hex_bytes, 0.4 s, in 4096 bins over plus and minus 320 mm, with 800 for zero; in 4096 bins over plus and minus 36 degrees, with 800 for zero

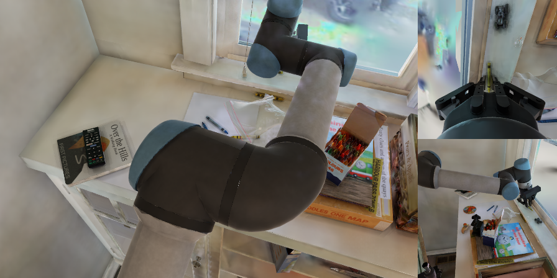R 180 669 768, 5 94 33, -13 34 -93, 15. Camera 770, 0 80 60, 100 0 0

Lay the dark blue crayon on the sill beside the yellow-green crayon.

8008517247CC81B8BFC0C
